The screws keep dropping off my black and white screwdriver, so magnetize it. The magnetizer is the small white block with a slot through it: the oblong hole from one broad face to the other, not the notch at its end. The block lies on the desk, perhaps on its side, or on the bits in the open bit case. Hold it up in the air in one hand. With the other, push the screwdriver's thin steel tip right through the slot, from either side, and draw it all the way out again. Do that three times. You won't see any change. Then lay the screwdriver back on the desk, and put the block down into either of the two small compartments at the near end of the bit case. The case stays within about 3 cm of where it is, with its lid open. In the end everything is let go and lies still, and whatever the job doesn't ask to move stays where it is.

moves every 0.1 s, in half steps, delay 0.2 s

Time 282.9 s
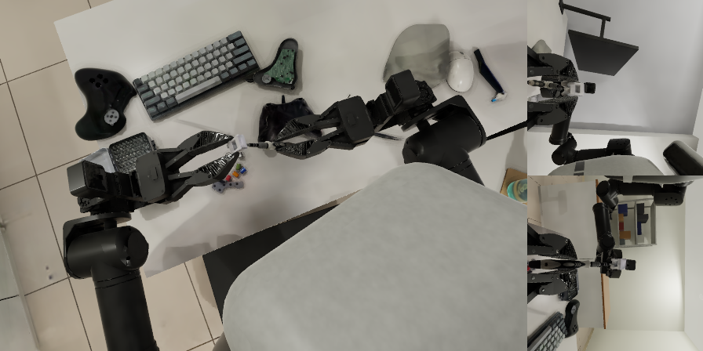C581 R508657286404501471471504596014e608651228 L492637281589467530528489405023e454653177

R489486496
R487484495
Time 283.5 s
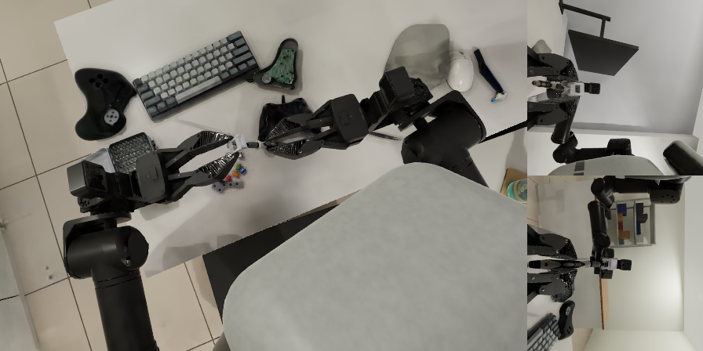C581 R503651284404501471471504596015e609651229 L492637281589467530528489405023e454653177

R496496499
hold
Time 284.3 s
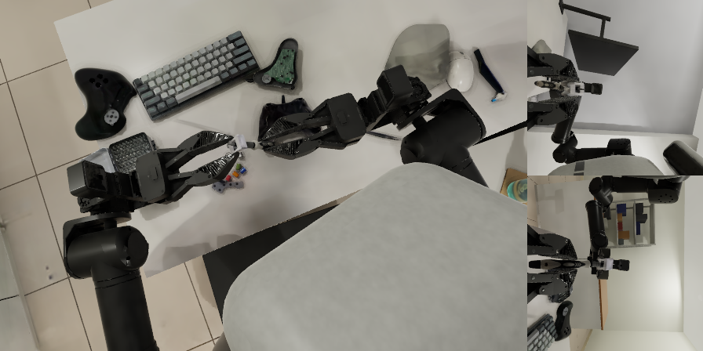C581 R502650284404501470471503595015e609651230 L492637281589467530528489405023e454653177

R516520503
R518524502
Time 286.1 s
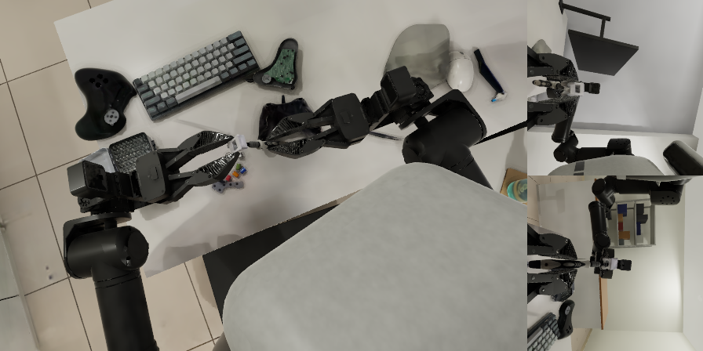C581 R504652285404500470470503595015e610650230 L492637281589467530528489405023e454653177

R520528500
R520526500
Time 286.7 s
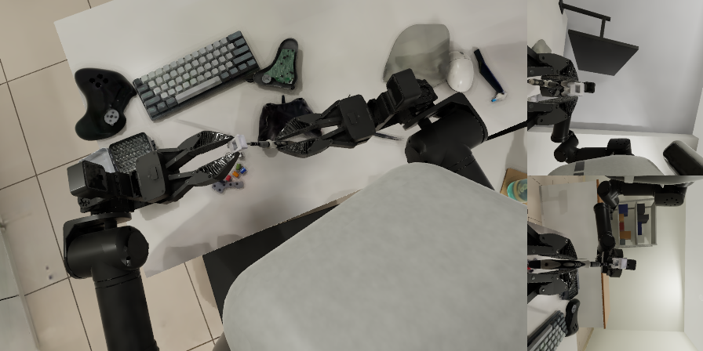C581 R508657286404501471471503596015e611650230 L492637281589467530528489405023e454653177

R476470489
R481476492
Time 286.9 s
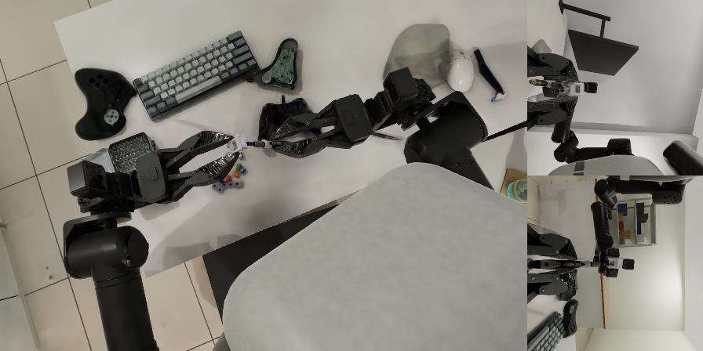C581 R506654285404501471471504596015e610650230 L492637281589467530528489405023e454653177

R496494499
R508508502
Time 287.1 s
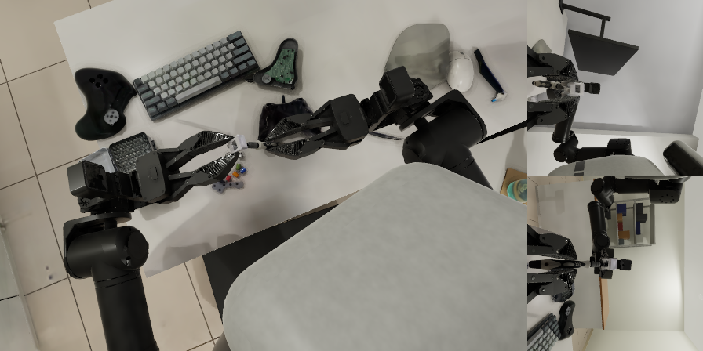C581 R504652284404501471471504596015e610650230 L492637281589467530528489405023e454653177

R512514502
R512514502
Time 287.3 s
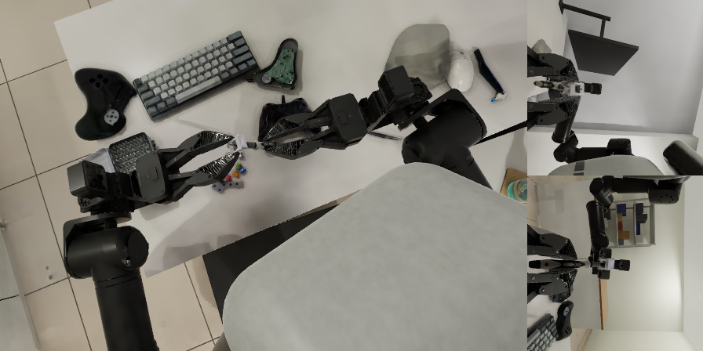C581 R503650284404501471471503596015e610650230 L492637281589467530528489405023e454653177

R514516503
R514518501
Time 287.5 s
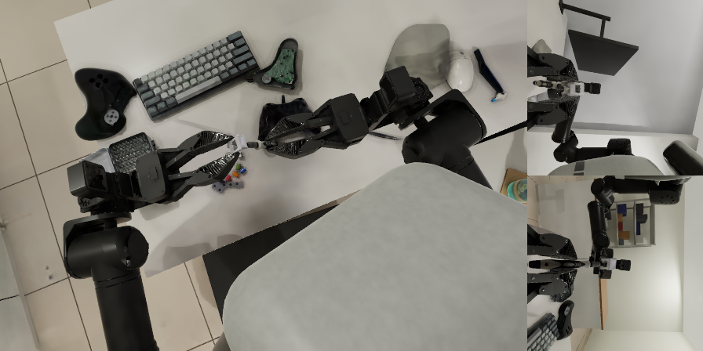C581 R504651285404500470471503596015e610650230 L492637281589467530528489405023e454653177

R512516500
R509512498
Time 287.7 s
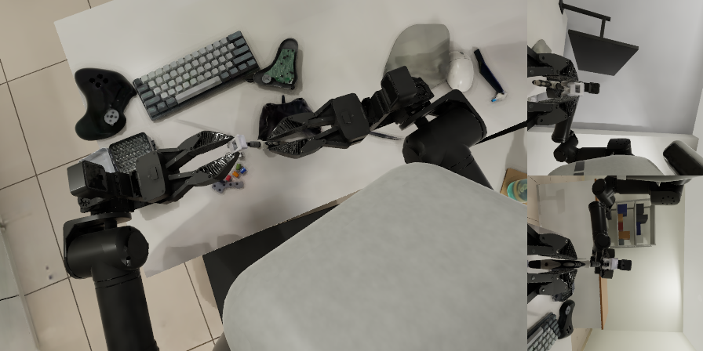C581 R505652285404500470470503596015e610650230 L492637281589467530528489405023e454653177

R509512498
R511514498
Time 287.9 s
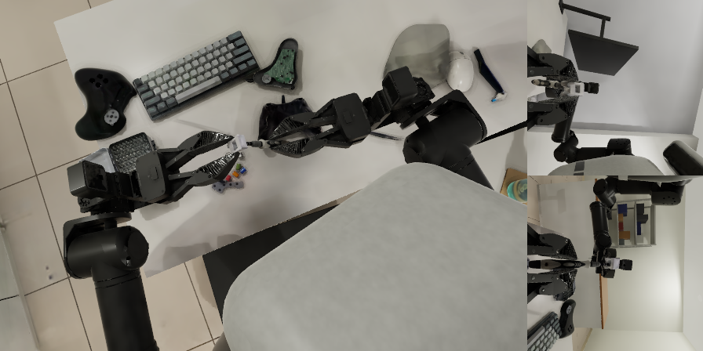C581 R505653286404501471471502596015e610650230 L492637281589467530528489405023e454653177

R511516498
R509514498
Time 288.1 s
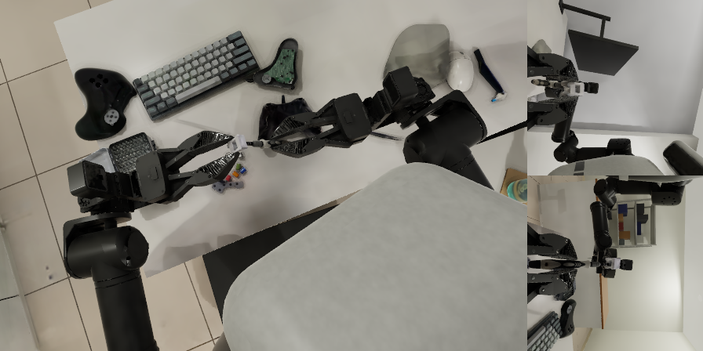C581 R506654286404501471471502596015e610650230 L492637281589467530528489405023e454653177

R509512496
R511512496
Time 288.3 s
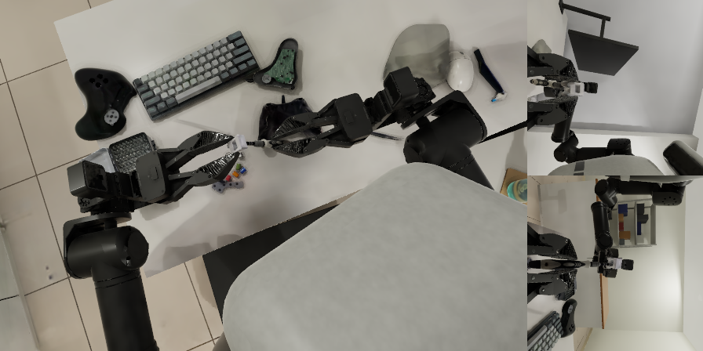C581 R506654286404501471471502596015e610650230 L492637281589467530528489405023e454653177

R509512498
R509512498
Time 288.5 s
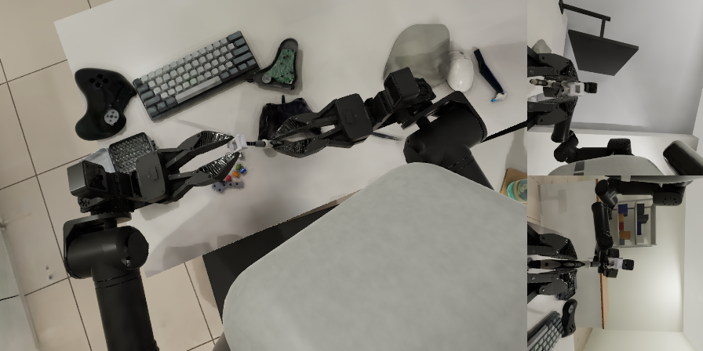C581 R506655286404501471471502596015e610650230 L492637281589467530528489405023e454653177

R509512498
R509512498
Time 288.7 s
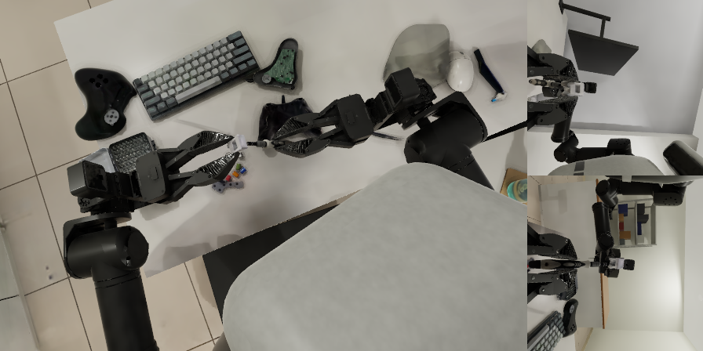C581 R507655286404501471471503596015e610650230 L492637281589467530528489405023e454653177

R509512498
R511512498
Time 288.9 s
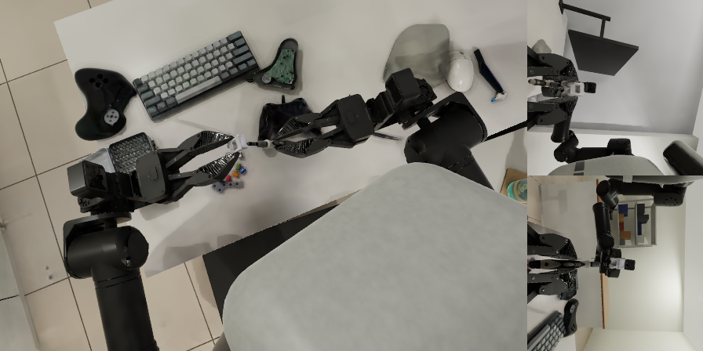C581 R508656286404501471471503596015e610650230 L492637281589467530528489405023e454653177

R511512498
R509512496
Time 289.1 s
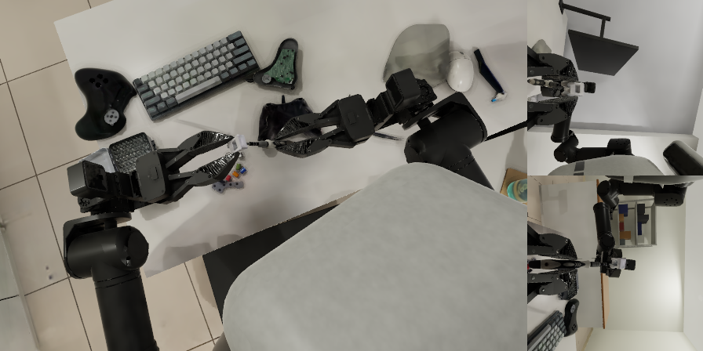C581 R508656286404501471471502596015e610650230 L492637281589467530528489405023e454653177

R507510495
R505508495
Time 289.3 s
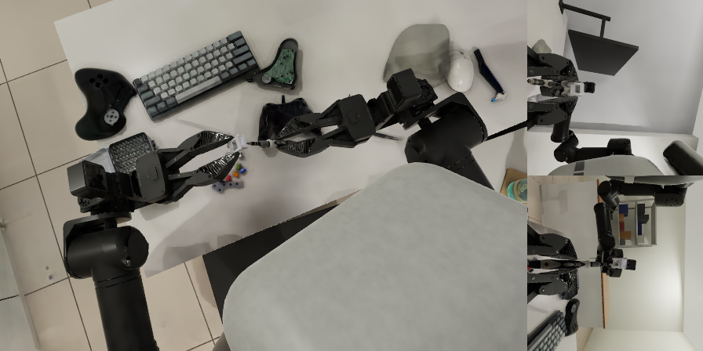C581 R508657287404501471471502596015e611650230 L492637281589467530528489405023e454653177

R505506495
R505506495
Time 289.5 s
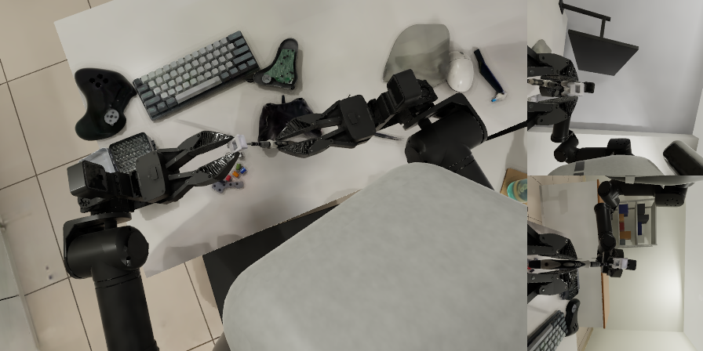C581 R509657286404501471471503596015e611650230 L492637281589467530528489405023e454653177

R505506497
R502504498
hold
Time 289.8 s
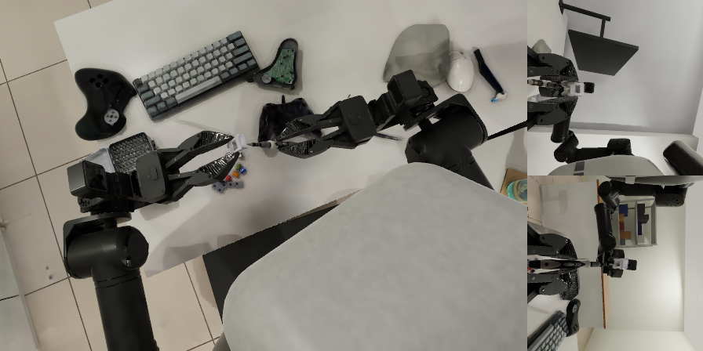C581 R509658286404501471471503596015e611650230 L492637281589467530528489405023e454653177

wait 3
R499512496499500494490e505498497
R495546485496504479490e516492489
R495588473496508458490e529486477
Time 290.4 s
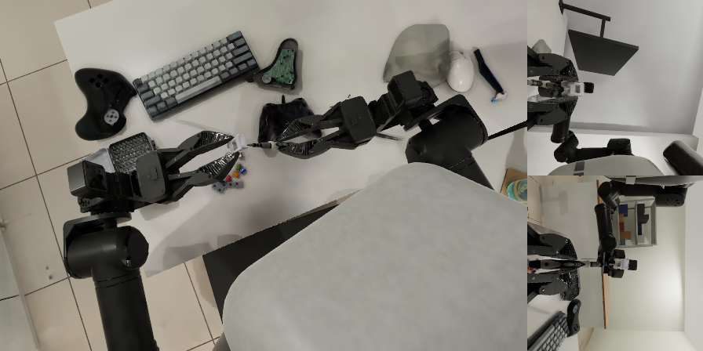C581 R509659286404501471471504596015e611650229 L492637281589467530528489405023e454653177

R508622463497512442490e541478469
R529632465505518434490e548472467
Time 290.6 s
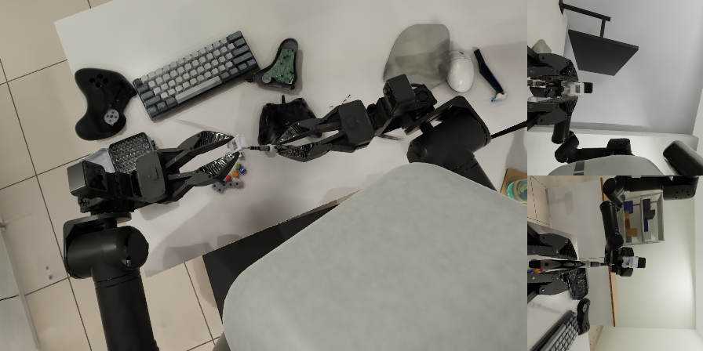C581 R509663286404507472473506596015e612649229 L492637281589467530528489405023e454653177

R555628472512520431490e550468465
R571606484517522436490e547466469
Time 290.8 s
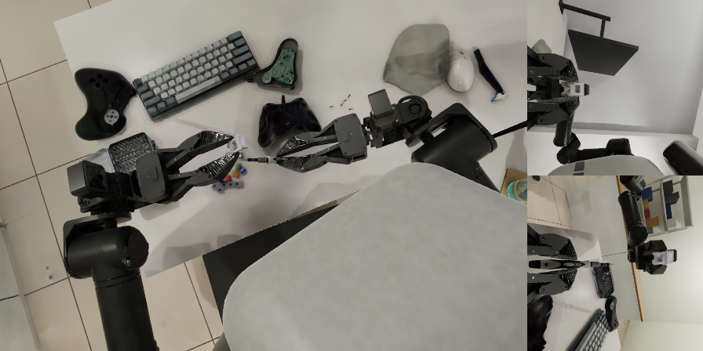C581 R511680282408534479483513598015e618646225 L492637281589467530528489405023e454653177

R576574499521522447490e540468473
R565542503520516461490e531474480
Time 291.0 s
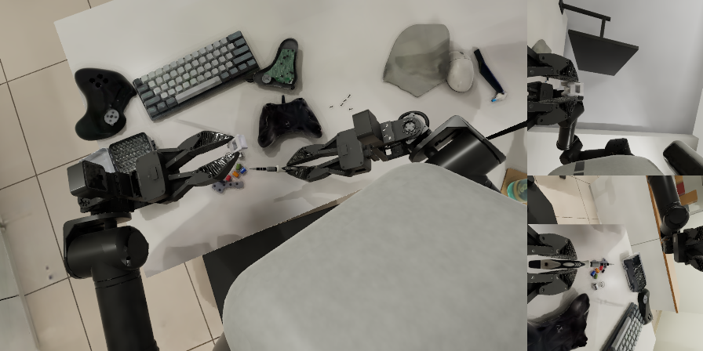C581 R518693281419557489495511599015e623643222 L492637281589467530528489405023e454653177

R540518502513510478490e519482487
R513504498506502493490e507492495
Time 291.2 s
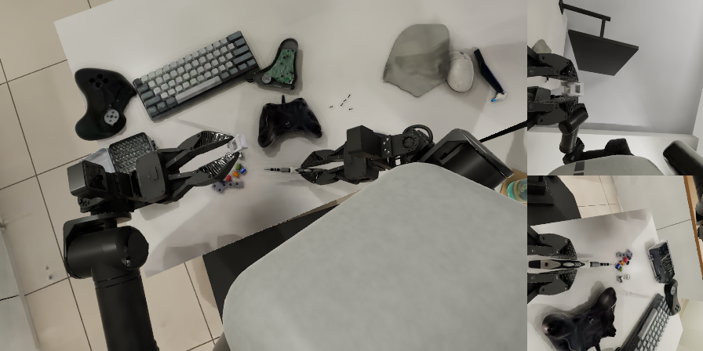C581 R524700282428569498503506600015e626641220 L492637281589467530528489405023e454653177

hold
hold
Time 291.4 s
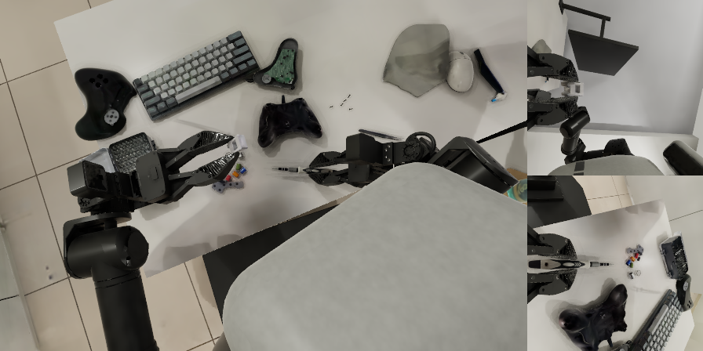C581 R530702282434575504507500600014e628639218 L492637281589467530528489405023e454653177

hold
hold
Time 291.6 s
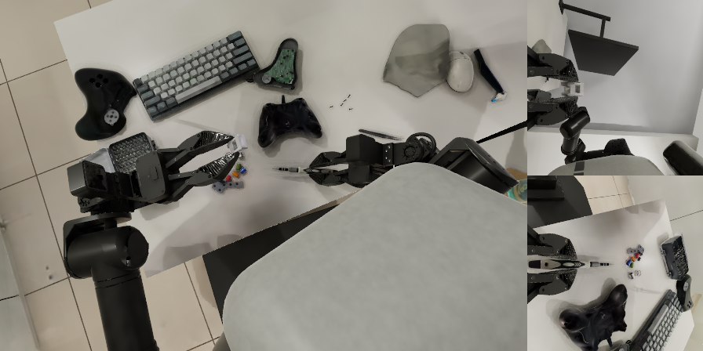C581 R530702282434575505507500600014e628638218 L492637281589467530528489405023e454653177

L485528503498498510490e488496498
L441602509491490533490e458486496
L379678504485486562490e422472494
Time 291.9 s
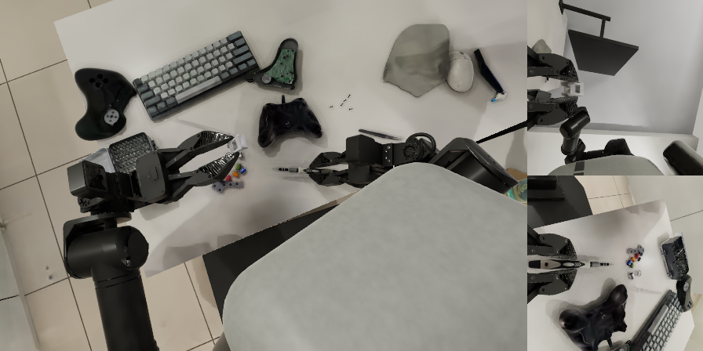C581 R530702282434575505507500600014e628638218 L492638281590468531528489405023e454653177

L322716482481488582490e399458494
L288704457481494584490e398450498
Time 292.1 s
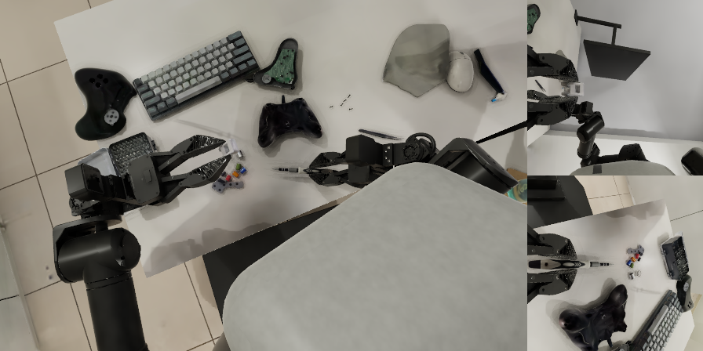C581 R530702282435575505507500600014e628638218 L485651282592484535534491406023e449651176

L297658443481498572490e414450499
L358592455485498546490e445464499
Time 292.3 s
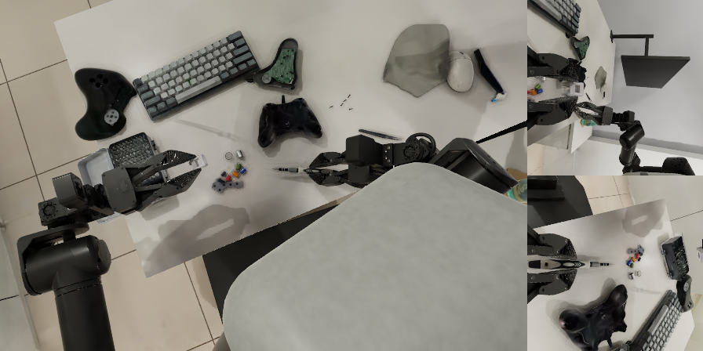C581 R530702282435575505506499600014e628638218 L466674279591514538539496408023e439647176

L439532480494500519490e476484499
L489504496
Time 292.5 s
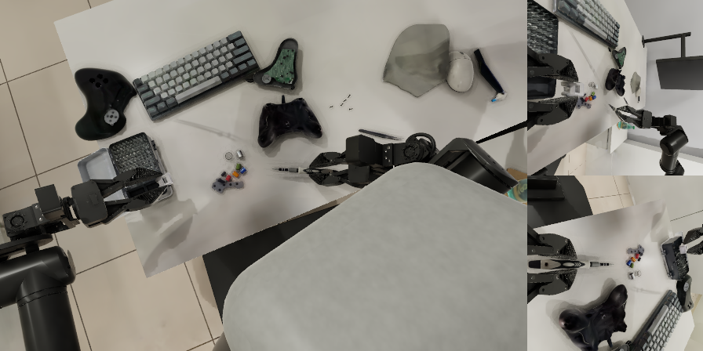C581 R530702282435575505506499600014e628638218 L447688273585537537540499408023e431642176

hold
hold
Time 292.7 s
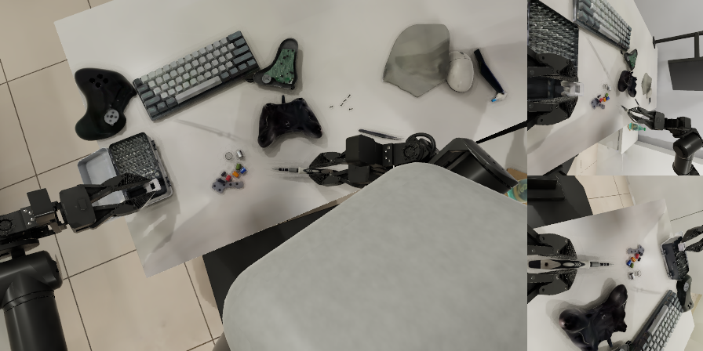C581 R530702282435575505506499600014e628638218 L442691272583542537540500408023e429641176

hold
R500502500 L502504500
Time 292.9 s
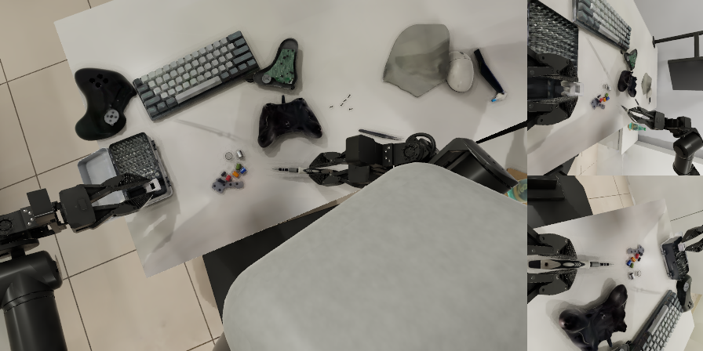C581 R530702282435575505506499600014e628638218 L442691272583542537540500408023e429641176

R500506500 L502506500500504500490
R500510500 L502508502498506500490
R502512500 L501508504e481488513
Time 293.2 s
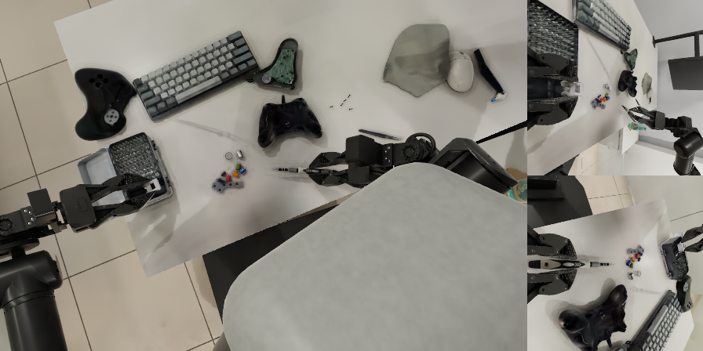C581 R529702282434575505506499600014e628638218 L442691272583542536539500408023e429641176

R502508502 L502506502e479484504
R502508502 L500508498500504502490
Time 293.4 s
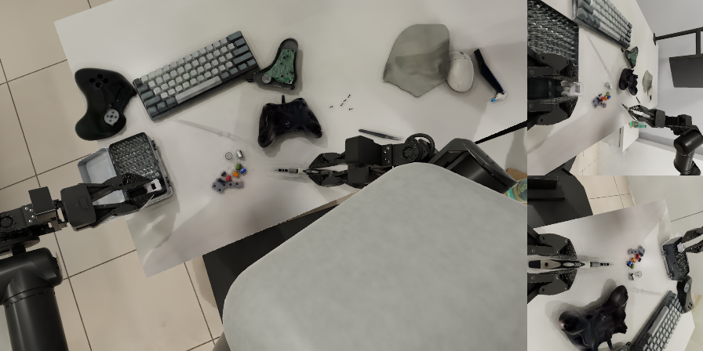C581 R529703282434575504506499600014e628638218 L443692272584542534538500408023e429641178

R500508502 L502508500
R500510502 L502508500
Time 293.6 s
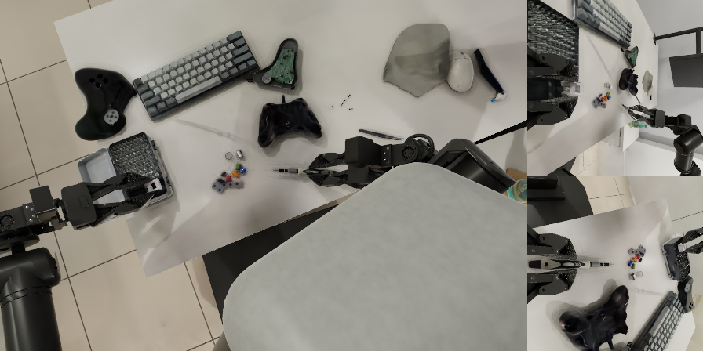C581 R530703282434575504506499600014e628638218 L443692272584542534538500407023e426639178

R500508502 L502508500
R500508502 L502508500500502498490e486490507
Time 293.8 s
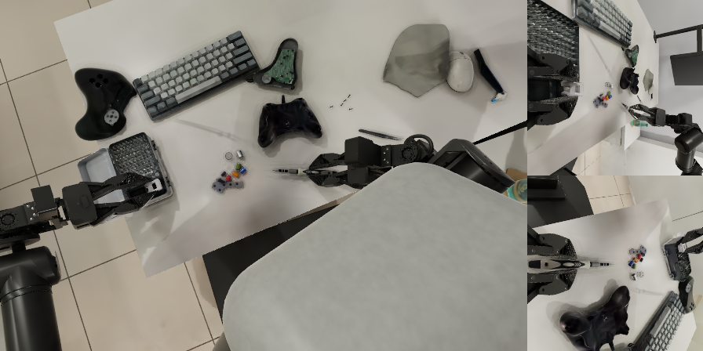C581 R530704282435575504506500600014e628639218 L443693272584543533536500407023e426639179

R499508504 L502506500e484488507
R501510504 L500510500
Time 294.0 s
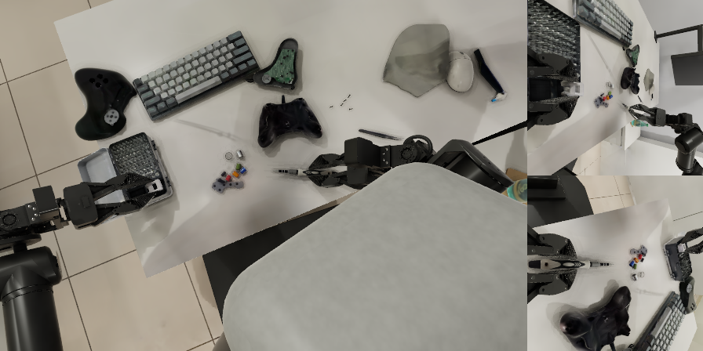C581 R530705282435575504506500600014e628639218 L443694272584542533536500407023e426639179

R501508504 L502508500
R499506504 L500506502
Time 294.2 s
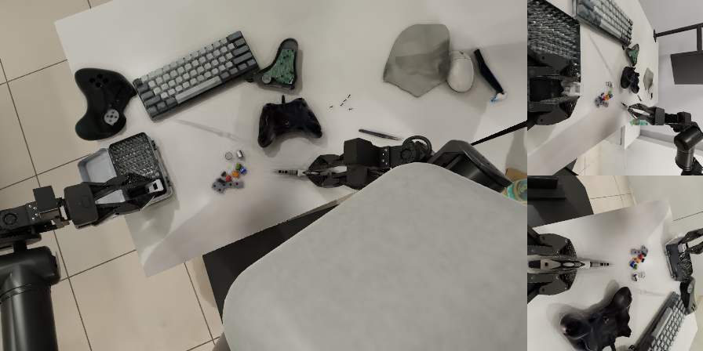C581 R530706281435575504506500600014e628639218 L443694272585542532535500406023e424638180

R497502504
hold
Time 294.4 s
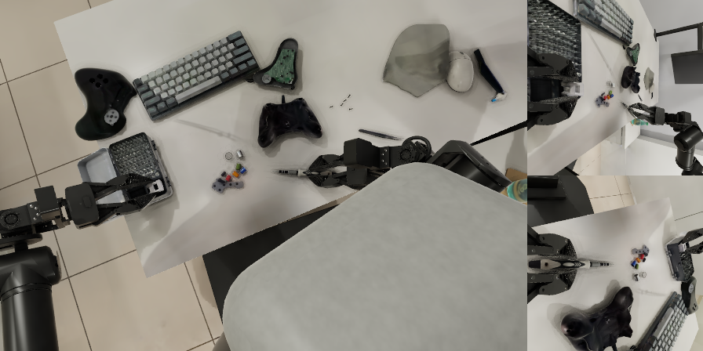C581 R530707282435576504506500600014e628639218 L443695272585542532535500406023e424638180

R499500506
R499500506
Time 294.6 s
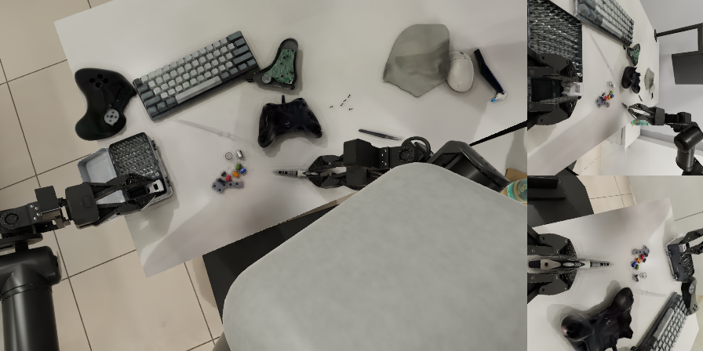C581 R530707281435576504506500600014e628639218 L443695272585542532535500406023e424638180

R501500506
R499498504
hold
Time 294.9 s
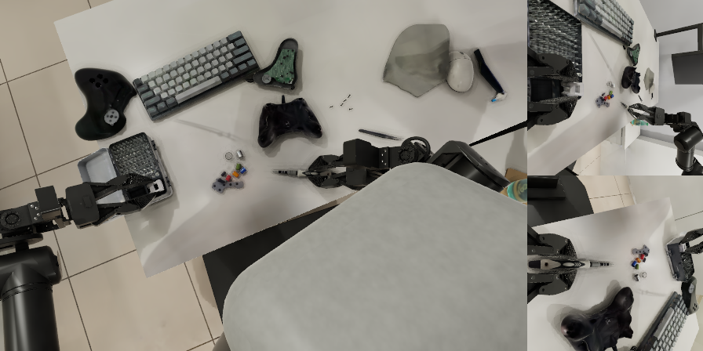C581 R530707281435575504506500600014e628639218 L443695272585542532535500406023e424638180

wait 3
R500500500500500500514 L500500500500500500514
R500500500500500500514 L500500500500500500508
R500500500500500500512 L500500500500500500506
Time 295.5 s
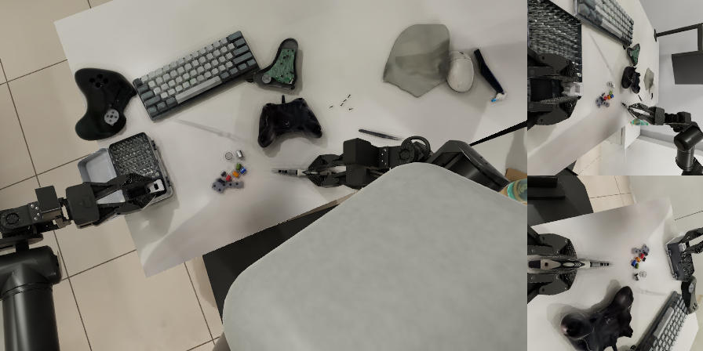C581 R530707282435575504506500600015e628639218 L443695272585542532535500406023e424638180

R500500500500500500505
hold
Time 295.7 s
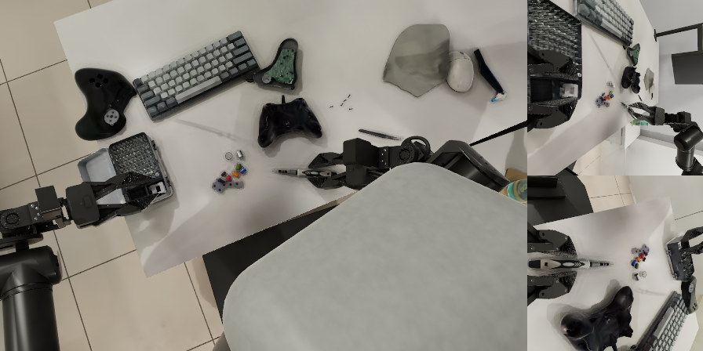C581 R530707282435575504506500600024e628639218 L443695272585542532535500406030e424638180

hold
hold
